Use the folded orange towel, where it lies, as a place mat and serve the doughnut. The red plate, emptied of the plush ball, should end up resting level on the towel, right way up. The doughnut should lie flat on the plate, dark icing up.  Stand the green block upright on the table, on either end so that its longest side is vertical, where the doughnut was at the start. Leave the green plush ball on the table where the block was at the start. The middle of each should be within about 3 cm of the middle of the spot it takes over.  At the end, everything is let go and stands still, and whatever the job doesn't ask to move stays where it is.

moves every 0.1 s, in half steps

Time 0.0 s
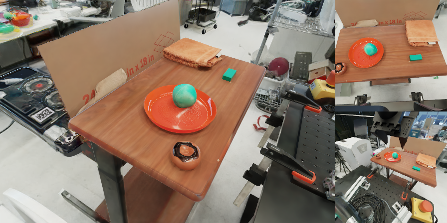C540 R579526354439565545558499581074

R491522524
R482542547502498502500
R473584577500496500500
R472634589496492490500
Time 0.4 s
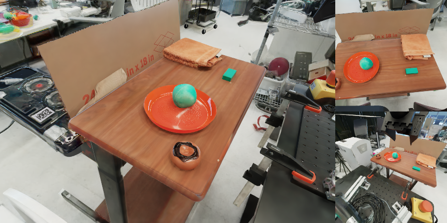C540 R574526365434555551560499580074

R474668593489490484500
R476672589489486484500
R474662587492486490500
R473656585492486492500
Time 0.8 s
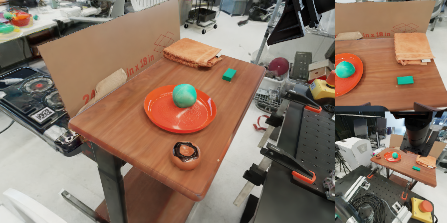C540 R567546385433555550558498581074

R473656583492486492500
R470646587494486494500
R469608577498488498500
R474582561498488498500
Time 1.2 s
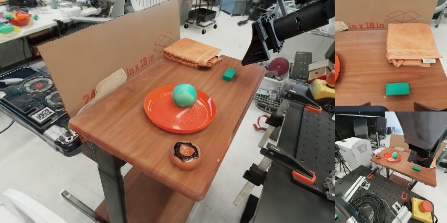C540 R562566400432557546556499583074

R485552531498490498500
R492536512498492498500
R498530498496494498500
R500530498496496496500
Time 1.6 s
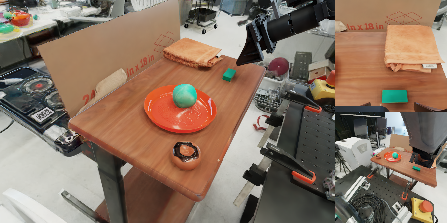C540 R561568403430555545554498584074

R502532496496498496500
R504534498496498496500
R506532496496498496500
R506522496
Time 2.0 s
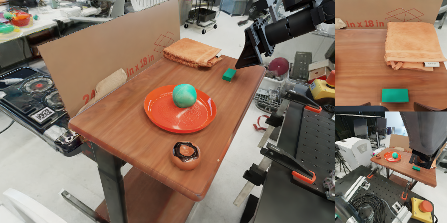C540 R560571403430557544553499585074

R504510498
R504506498
R502506496
R502506498
R504506496
R504506496
R504506496
R504506496
R504506496
R502506496
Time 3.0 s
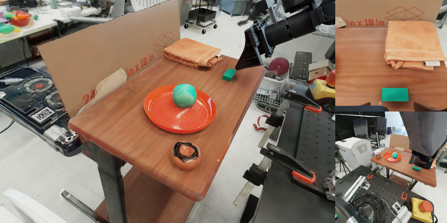C540 R561571403430557544552499585074

R502504498
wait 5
R487518515498498500500
R471538529
R469548533
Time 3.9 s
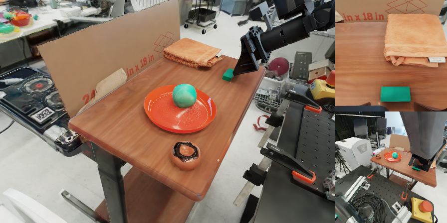C540 R560579404432560542552500585074

R471536531502496502500
R475512527506496506500
R475496527508498508500
R481494519506498504500
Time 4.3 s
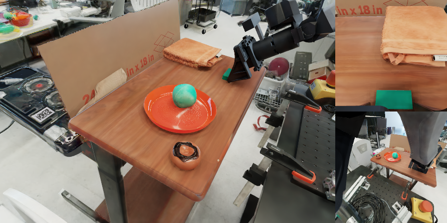C540 R558584406431559541552501586074

R485492515
R487492515
R486492513
R486492513
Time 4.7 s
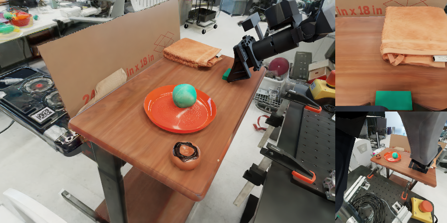C540 R558584406431559541552500586074

R486492513
R490492508
R492492504
R494492502
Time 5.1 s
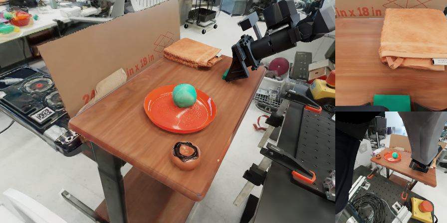C540 R557584407431559542551500586074

R496492502
R498492502
R500494500
R500496500
R500496500
R500496500
R500496500
R500496500
R498496500
R498496500
R500496500
R500496502
R500496500
R500496500
R500496500
R500496500
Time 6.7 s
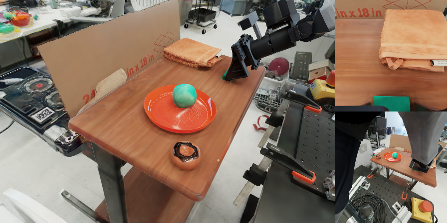C540 R557584408430558542551500586074

R500496500500500502460
R500496500500500502460
R500496500500500502460
R500496500500500500460
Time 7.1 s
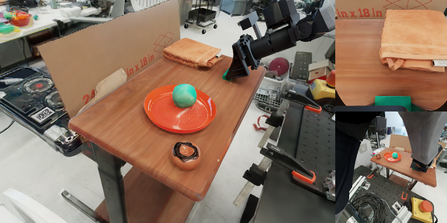C540 R556584408430558541551500586057

R500496500500500500460
R500496500500500500460
R496462504504500504490
R494428506506500506490
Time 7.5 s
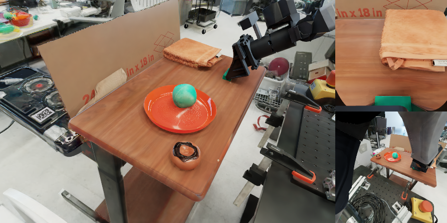C540 R557584407430559541551500586057

R491412482508498506490
R484400463510494508490
R478430411506486506490
R476482357500480500490
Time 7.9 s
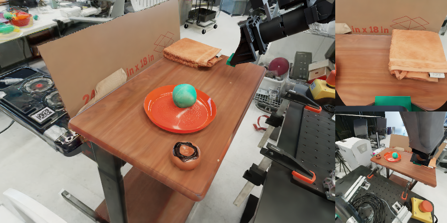C540 R554568401426553541547497588057

R477526329496478496490
R481538327494480494490
R495550380494488494490
R501556432496498494490
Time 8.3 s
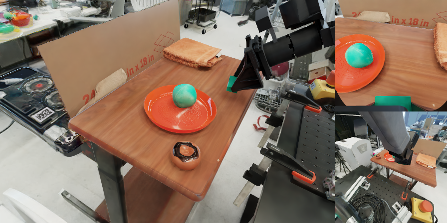C540 R548574374421554528532499595057

R511564474496504494490
R520576489494508490490
R522574489492508488490
R525570487489506486490
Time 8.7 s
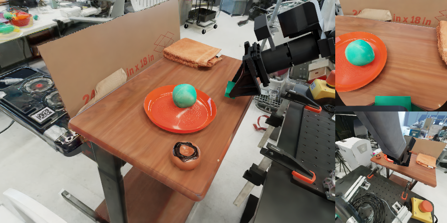C540 R548578374421554529533498594057

R522552489492506488490
R518542491494506490490
R518542491494506492490
R518542491494506492490
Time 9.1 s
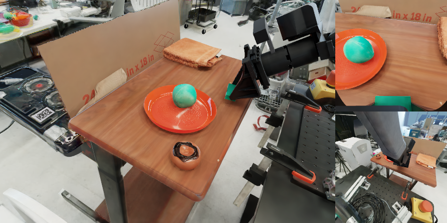C540 R549580373422555529534499594057

R516538491494504492490
R512524494496504494490
R504508496
hold
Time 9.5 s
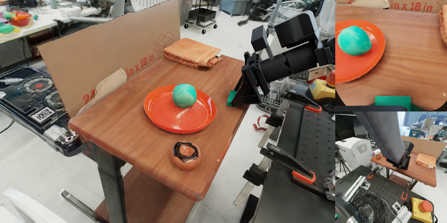C540 R551584373424558529536500593057

hold
hold
hold
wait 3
R498496502500498500517
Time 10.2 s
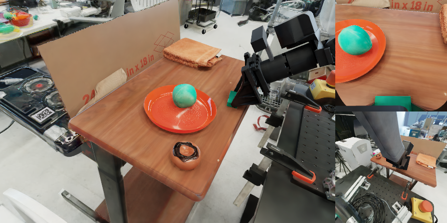C540 R551584372424558529536500593057

R498496502500498500517
R498496502500500500516
R498494502
R496466506504500504500
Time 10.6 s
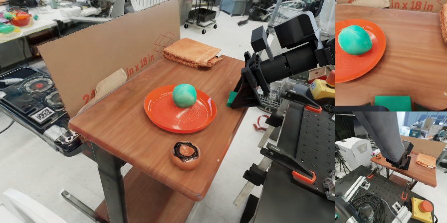C540 R551584372424559529536500593074

R492436506506500508500
R488404508506500510500
R484378511508500510500
R442382496508516512500
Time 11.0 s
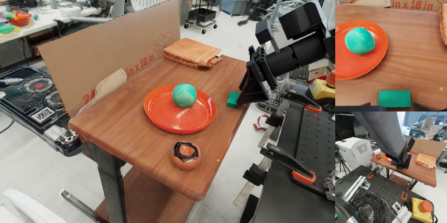C540 R552577371426561528536501593074

R399394482509532514500
R374428463504546512500
R374458461500556508500
R403484484500558504500
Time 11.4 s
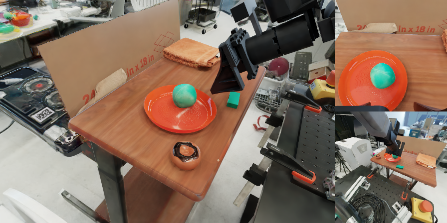C540 R531566361428557540548499587074

R434498499500554502500
R469496515500540502500
R485486525502528506500
R493484524502516506500
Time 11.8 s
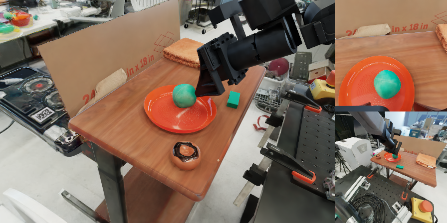C540 R527567360437558551562499578074

R493490518502510504500
R493490514502506504500
R490490512502506504500
R492492510
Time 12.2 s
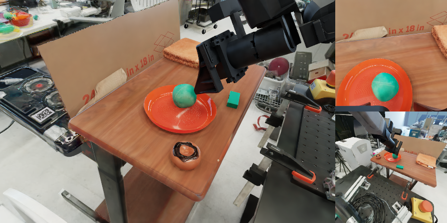C540 R527566361438557554565499576074

R494496508
hold
hold
hold
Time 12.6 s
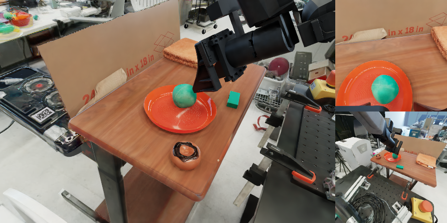C540 R526566362438556555565499576074

hold
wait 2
R476502507500498500500
R453504514500496500500
R447530516
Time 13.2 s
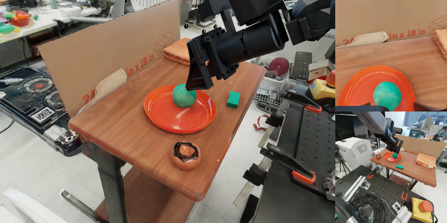C540 R521566364437555555565499576074

R454554512
R472564505498494496500
R486556501
R490534498
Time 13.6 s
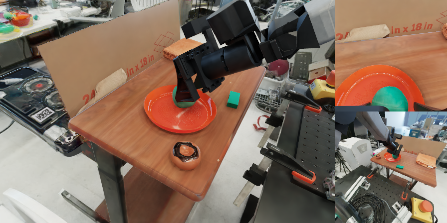C540 R517577365439557554565498576074

R488520498500494504500
R492510498
R496510496
R500510494
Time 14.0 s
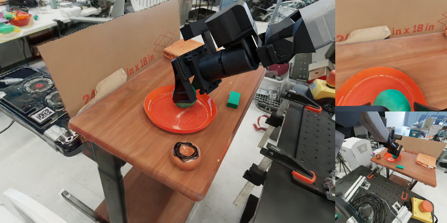C540 R515577365437556554565499576074

R500508494
R500508496
R500508496
R502508496
R504508498
R504506500
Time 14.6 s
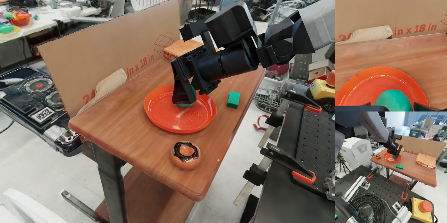C540 R515577365436556553564500577074

R506506500
R506506500
R506506500
R506506500
R506506500
R506506498
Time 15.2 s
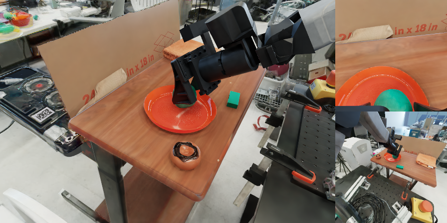C540 R515578365436556553563500577074

R504504500
hold
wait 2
R500500500500502500495
R500500500500502500495
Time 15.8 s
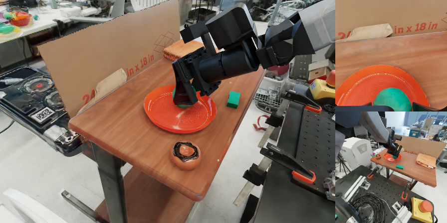C540 R515578365436556553563500577069

R500500500500502500493
R500498500500502500493
R500498500500502500493
R500500500500502500493
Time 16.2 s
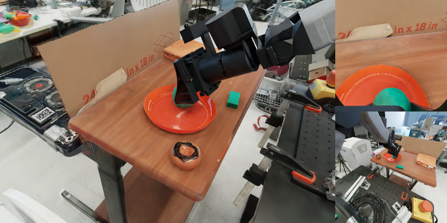C540 R515578365436556553563500577058

R500498500500500500495
R500498500500500500493
R500498500500500500495
R500498500500500500493
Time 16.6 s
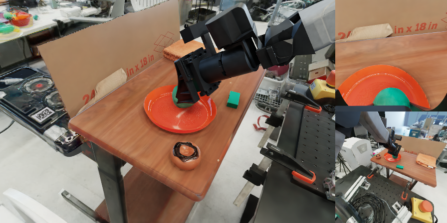C540 R515578365436556553563500577054

R500498500500500500507
hold
R496464502502500504500
R494430502504500508500
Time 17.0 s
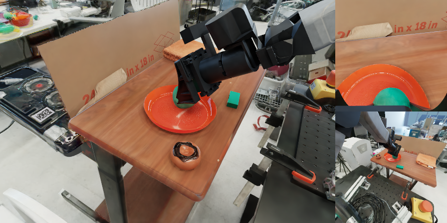C540 R516579365437557552563499577054

R494396504504500508500
R492364506504500510500
R514358543507504518500
R535360581511508524500
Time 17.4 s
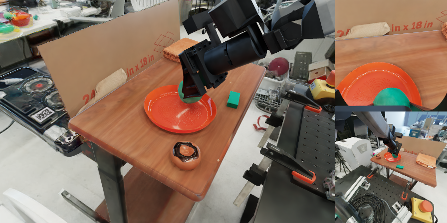C540 R520571366440560553565498576054

R570392609509510520500
R595436616508508512500
R600472608504504506500
R596486596504500502500
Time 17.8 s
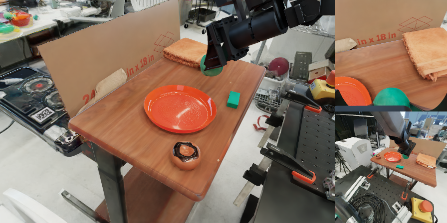C540 R537567388445557561573498568054

R590486590504498504500
R586482593504498506500
R580494587504498506500
R571510581504496504500
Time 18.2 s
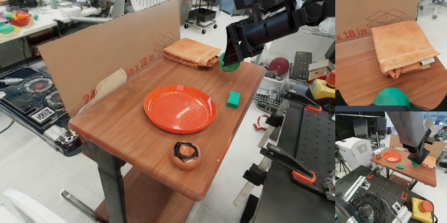C540 R555571405449557564578499563054

R538526545502492502500
R508546512500490502500
R494556488498488500500
R489554478496488498500
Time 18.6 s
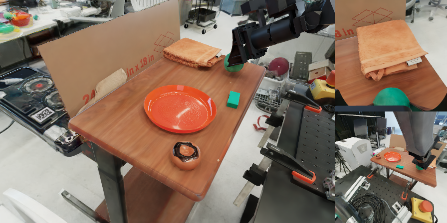C540 R560576411449556565578499563054

R489530482498490498500
R488510488500492500500
R486500491502492502500
R486500489502492502500
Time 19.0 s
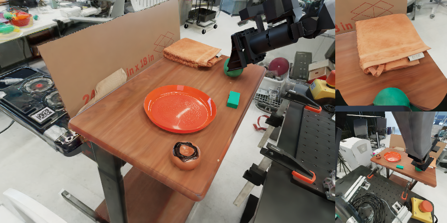C540 R560579410449557564578499563054

R486500489502492502500
R487502486500492502500
R490500490500492500500
R492500492
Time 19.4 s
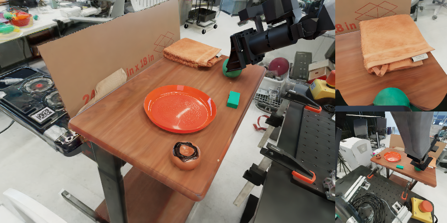C540 R558579409447556563576499565054

R496500496
hold
hold
hold
hold
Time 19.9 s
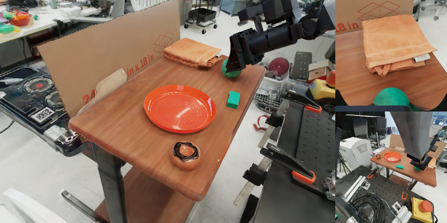C540 R558579409446556562575499566054

R500498502500502500520
R500498502500502500520
R500498502500502500510
R500496502
